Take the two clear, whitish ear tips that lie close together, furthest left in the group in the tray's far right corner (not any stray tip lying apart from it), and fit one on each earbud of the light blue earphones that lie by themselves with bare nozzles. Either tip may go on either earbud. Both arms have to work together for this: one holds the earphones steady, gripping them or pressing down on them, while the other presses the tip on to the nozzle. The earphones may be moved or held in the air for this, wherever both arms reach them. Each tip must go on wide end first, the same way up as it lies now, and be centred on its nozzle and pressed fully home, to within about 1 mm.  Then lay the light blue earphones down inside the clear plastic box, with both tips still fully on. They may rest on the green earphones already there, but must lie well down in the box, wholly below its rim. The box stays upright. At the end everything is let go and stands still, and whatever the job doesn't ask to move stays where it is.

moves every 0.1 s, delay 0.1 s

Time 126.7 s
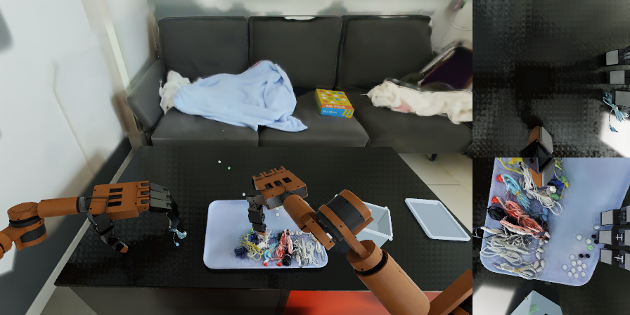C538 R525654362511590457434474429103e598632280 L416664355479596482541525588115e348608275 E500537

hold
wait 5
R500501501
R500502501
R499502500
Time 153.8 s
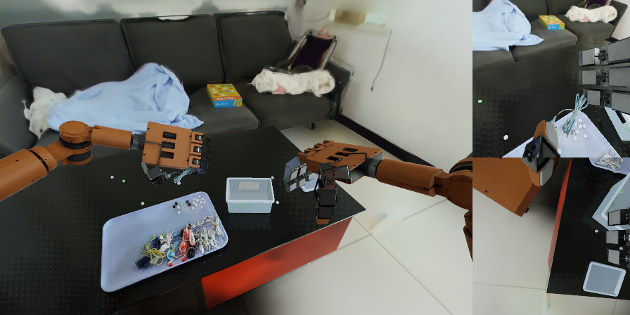C538 R558620348514589456461464415114e633622284 L448627393450572548560490579069e367576303 E500537

B497489477
B497489477
B497489477
B498489477
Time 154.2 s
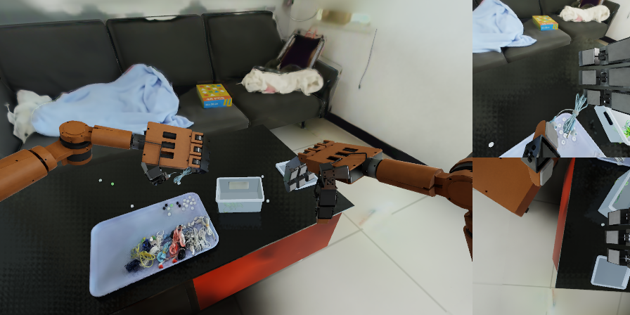C538 R553619350514589456462464415114e629620286 L444626394449572547560490580069e363575304 E500537

B498490477
B498490477
B498490477
B497489477
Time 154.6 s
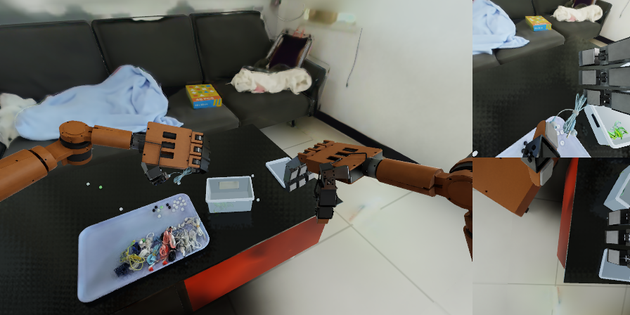C537 R554617351513589456460464416114e629619286 L445624397450572548561490579069e362574308 E500537

B497489478
B497489478
B498489477
B498489477
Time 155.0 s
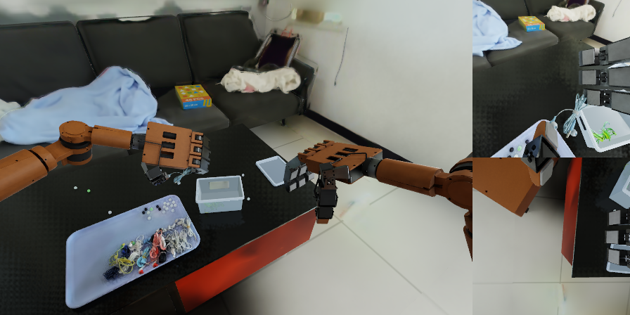C537 R556613352514589456462464415114e632615289 L446620396449572547559490580069e365569306 E500537

B498489477
B498489477
B498489477
B498489477
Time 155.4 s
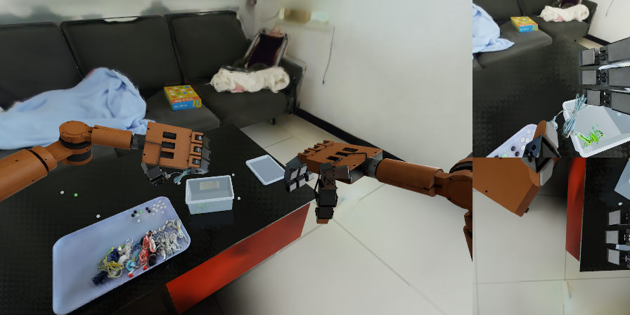C538 R552617347514589456460464415114e627618282 L443624392450572548561490579069e361573303 E500537

B498489477
B497489477
B498492483
B499495489
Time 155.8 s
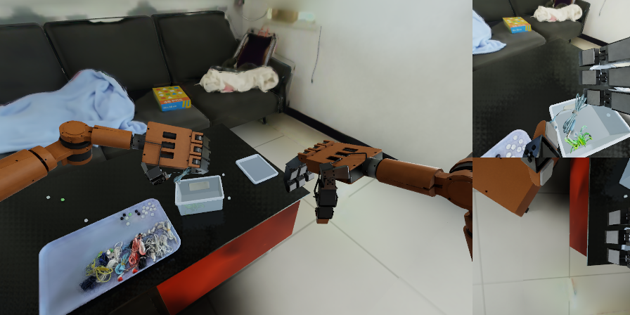C538 R554620351514589456461464415114e629622287 L444627397450572548561490579069e362576308 E500537

B500497494
hold
hold
hold
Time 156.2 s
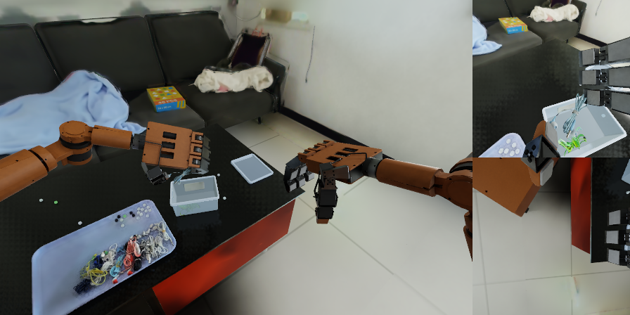C538 R554620351514589456461464415114e629622287 L444627397450572548561490579069e363577308 E500537

hold
L511514500500502501500
L522528499499504501500
L519530497499503500500
L511525498e515525499
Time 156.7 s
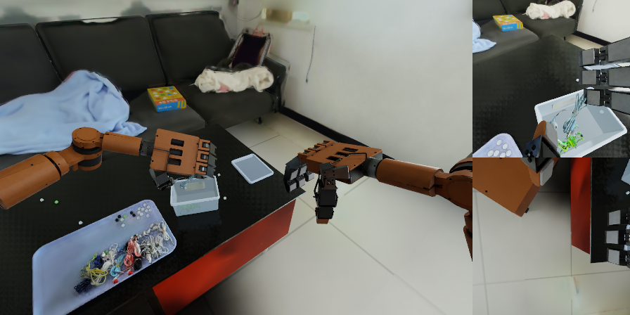C538 R554620351514589456461464415114e629622287 L449633397451572549563491577069e367579309 E500537

L505521499e511524497
L500519500
L499513499
L500508499
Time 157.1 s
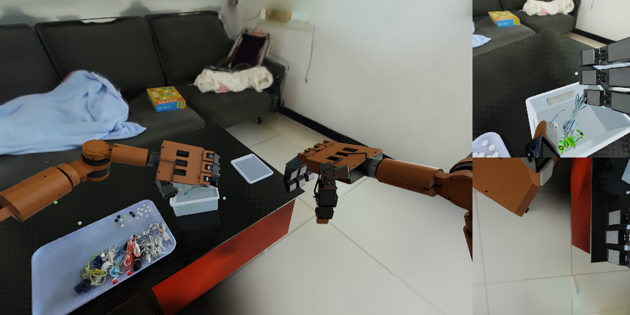C538 R554620351514589456461464415114e629622287 L451643396451572549564491576069e371587308 E500537

L500503500
Le504505500
Le504505500
hold
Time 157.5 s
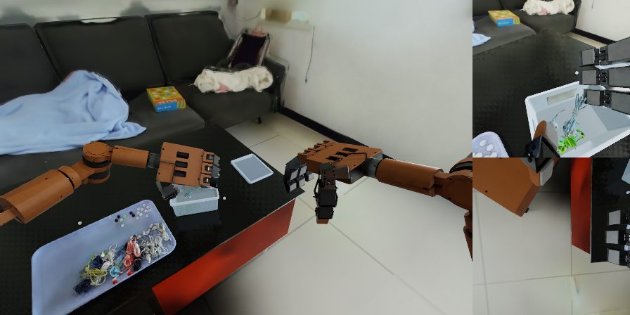C538 R554620351514589456461464415114e629622287 L451644396451572549564491577069e372589308 E500537

hold
hold
hold
hold
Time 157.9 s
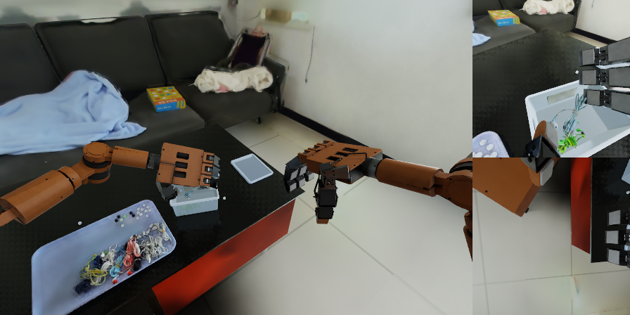C538 R554620351514589456461464415114e629622287 L451644396451572549564491577069e372590308 E500537

L500501500
L501502501500501500500
L500502501
L500502501
L501502501
Le505508499
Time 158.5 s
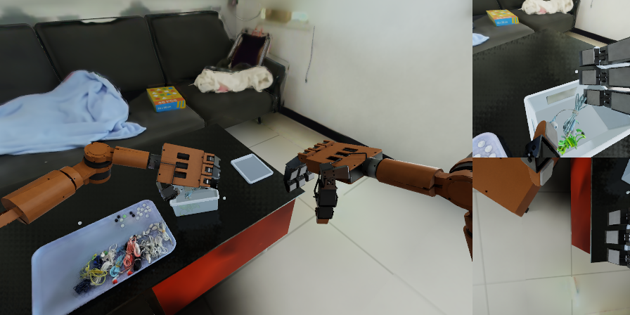C538 R554620351514589456461464415114e629622287 L451645397451572550564491576069e373590308 E500537

L500501500e506509498
L499503500
L500503501
L500502501
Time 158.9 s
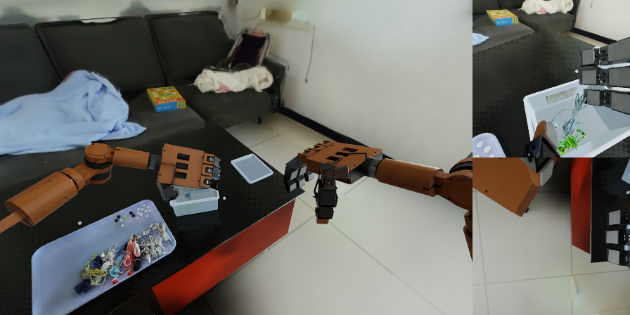C538 R554620351514589456461464415114e629622287 L452646397451572550564491576069e374592308 E500537

L500502500
L500502501
L500503501e506506500
L500502500e506507499
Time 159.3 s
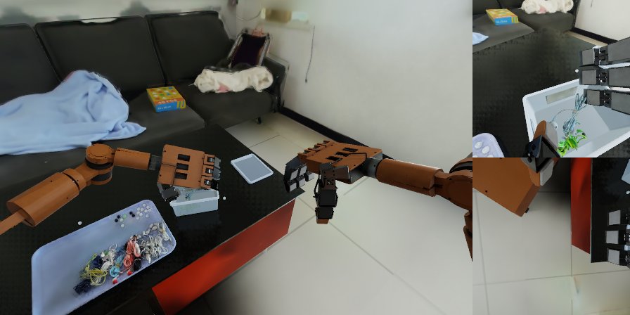C538 R554620351514589456461464415114e629622287 L452647397452572550564491576069e375593308 E500537

L500502500
L500503500
L500503500
L500503500
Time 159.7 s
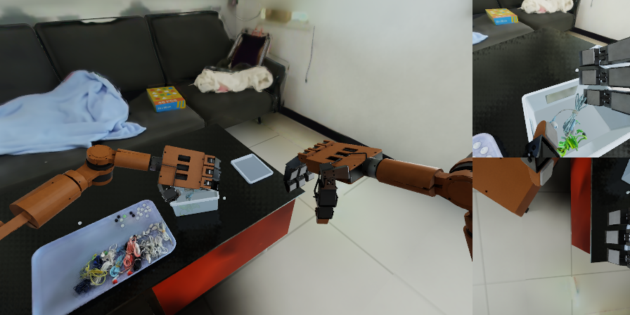C538 R554620351514589456461464415114e629622287 L452648397452572550564491576069e376595307 E500537

L500502500
L500502500
L500502500e506505499
L500502500e506506499
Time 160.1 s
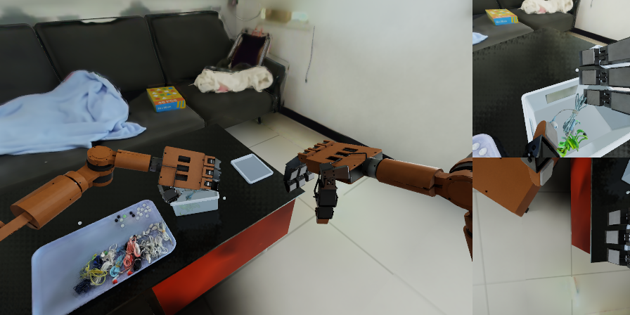C538 R554620351514589456461464415114e629622287 L452648397452572550564490576069e377595307 E500537

L500500500
L500500500
hold
hold
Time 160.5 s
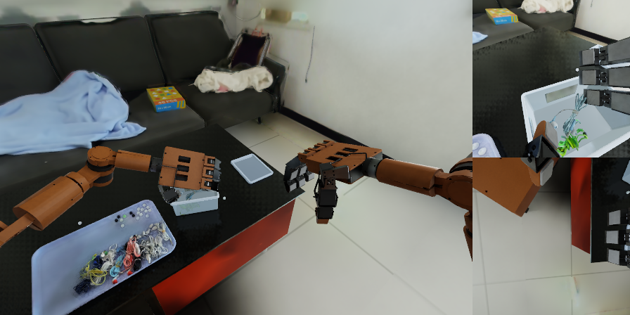C538 R554620351514589456461464415114e629622287 L452649397452572550564491576069e378597307 E500537

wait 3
L500499500
L500499500500500500505
L499499500500500500505
hold
L500498500
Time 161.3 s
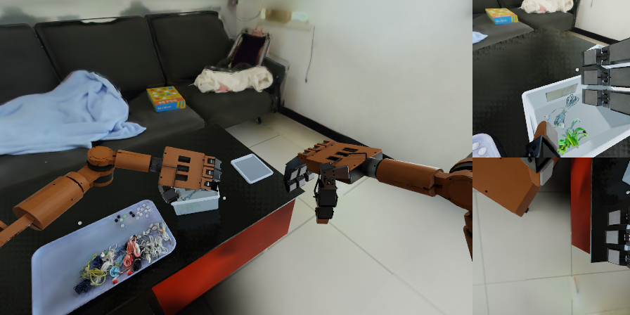C538 R554620351514589456461464415114e629622287 L452649397452572550564491576072e378597307 E500537

L499496500500500500506
L498495500500500500506
L497490499e499502499
L497485499e498501499
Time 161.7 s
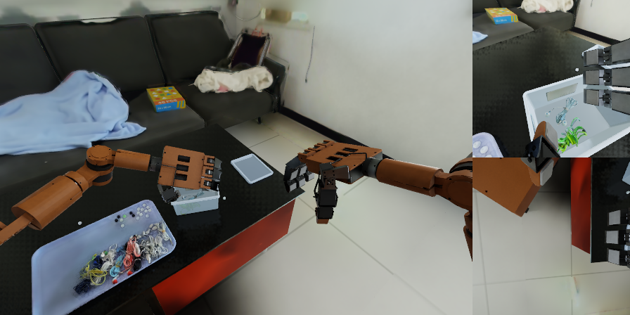C538 R554620351514589456461464415114e629622287 L452648397452572550564491576077e377596307 E500537

L497478500
L497473500
L492466501500499499505
L487461501499498499505
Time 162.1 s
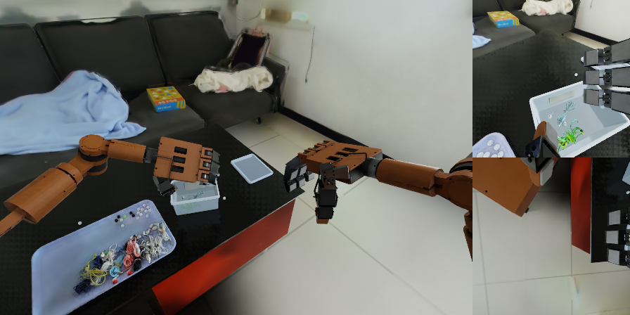C538 R554620351514589456461464415114e629622287 L450640396451572549565492576077e375595307 E500537

L464469503494494495511
L443477505490489491512e479500493
L441483506490488492510e482503492
L447488504491490493509
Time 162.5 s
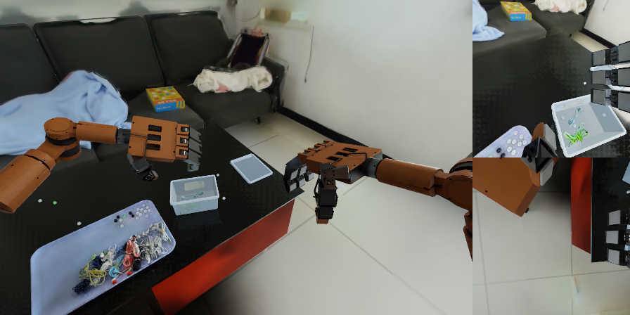C538 R554616351513589456460464416114e629618286 L437621399454580539557493582093e368587308 E500537

L464492503494493495500
L478494502497496497500
L491496501
L498499500
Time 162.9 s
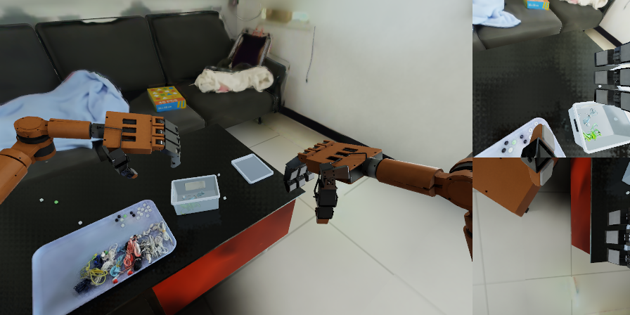C538 R554620351514589456461464415114e629622287 L419622398456586525546498589100e362589304 E500537

hold
hold
hold
hold
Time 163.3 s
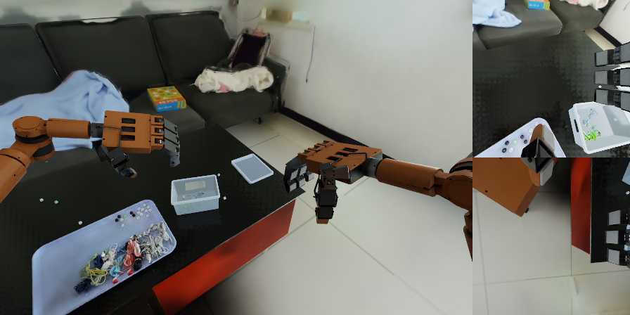C538 R554620351514589456461464415114e629622287 L419622398456586525546498589100e362589304 E500537

hold
hold
hold
hold
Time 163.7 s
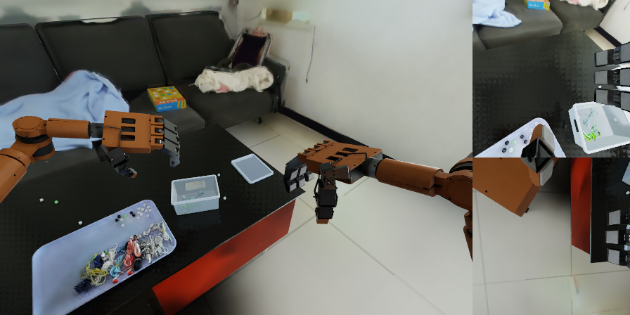C538 R554620351514589456461464415114e629622287 L419622398456586525546498589100e362589304 E500537

hold
hold
hold
hold
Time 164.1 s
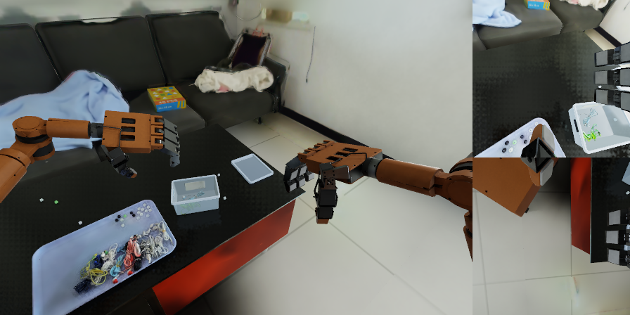C538 R554620351514589456461464415114e629622287 L419622398456587525546498589100e362589304 E500537

done
